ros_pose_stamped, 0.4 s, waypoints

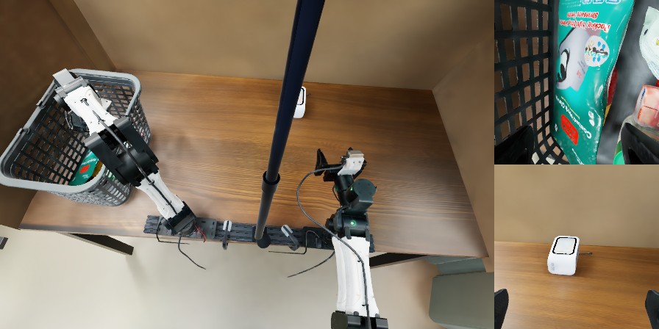R 244 -226 198, 99 15 -2, 15 -99 -2, 103. L 249 582 191, 7 41 -91, 2 -91 -41, 60. Camera -188 46 881, 47 2 -88, 8 -100 2
right_pose: {position: {x: 0.2444, y: -0.2263, z: 0.1978}, orientation: {x: -0.713, y: -0.048, z: -0.697, w: 0.061}}
right_gripper: {position: 0.1028}
left_pose: {position: {x: 0.2492, y: 0.5816, z: 0.1906}, orientation: {x: -0.977, y: -0.003, z: -0.037, w: 0.208}}
left_gripper: {position: 0.0604}

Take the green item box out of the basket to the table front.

right_pose: {position: {x: 0.2444, y: -0.2263, z: 0.1979}, orientation: {x: -0.713, y: -0.048, z: -0.697, w: 0.061}}
left_pose: {position: {x: 0.2538, y: 0.5743, z: 0.1621}, orientation: {x: -0.979, y: 0.026, z: -0.009, w: 0.203}}
